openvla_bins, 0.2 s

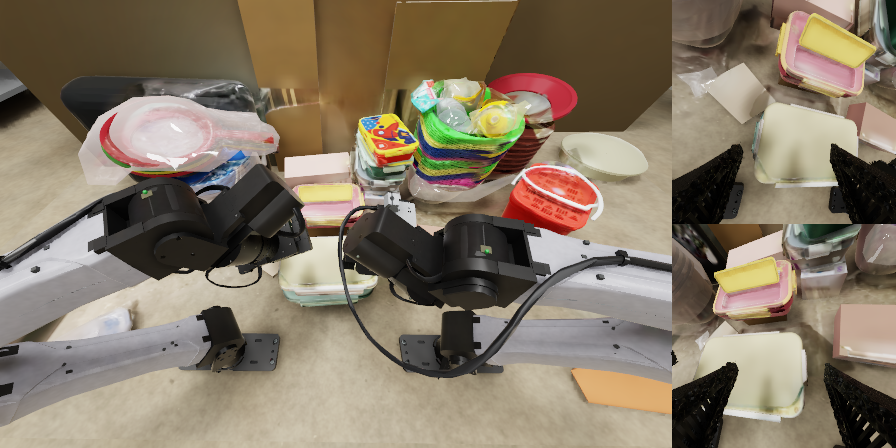R 70 44 453, -20 -11 97, 97 13 21, 92. L -104 40 449, 15 10 98, 93 -34 -11, 90. Camera 553, -1 -62 -78

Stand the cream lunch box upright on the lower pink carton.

128 137 141 137 133 134 252 128 133 144 133 125 126 248
